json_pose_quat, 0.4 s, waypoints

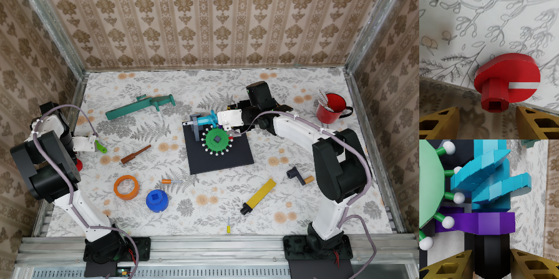R 416 -55 121, 46 56 -69, 77 14 63, 27. L 304 517 48, 1 28 -96, -95 -29 -9, 44. Camera -161 0 965, 50 2 -87, 0 -100 -2
{"right": {"position": [0.416, -0.055, 0.121], "rotation": [0.034, 0.524, 0.756, 0.391], "gripper": 0.027}, "left": {"position": [0.304, 0.517, 0.048], "rotation": [0.117, -0.800, 0.582, 0.081], "gripper": 0.044}}

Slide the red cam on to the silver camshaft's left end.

{"right": {"gripper": 0.025}, "left": {"position": [0.301, 0.513, 0.028], "rotation": [0.101, -0.800, 0.586, 0.083]}}
